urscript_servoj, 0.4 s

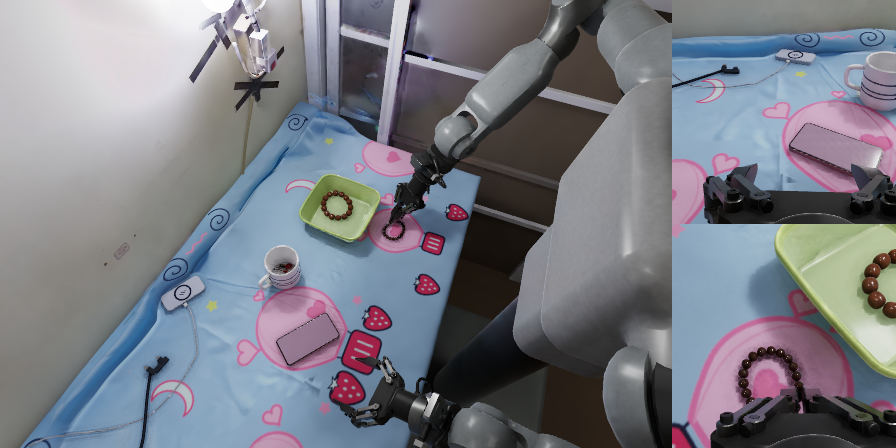R joints -14 16 -71 103 54 -17 -3, 342 -255 10, 28 35 -89, 78 -62 1, 7. L joints 111 -75 -31 -125 -8 19 0, 302 211 129, 82 -12 -57, -15 -99 0, 89. Camera 266 370 979, 19 -49 -85, -93 -37 1
servoj([-0.2523, 0.2870, -1.2435, 1.8045, 0.9339, -0.3030, -0.0534]) # right
rq_move(235) # right
servoj([1.9418, -1.3032, -0.5481, -2.1820, -0.1323, 0.3338, -0.0017]) # left
rq_move(0) # left

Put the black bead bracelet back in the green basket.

servoj([-0.2242, 0.2359, -1.2286, 1.8715, 0.9442, -0.3409, -0.0711]) # right
rq_move(255) # right
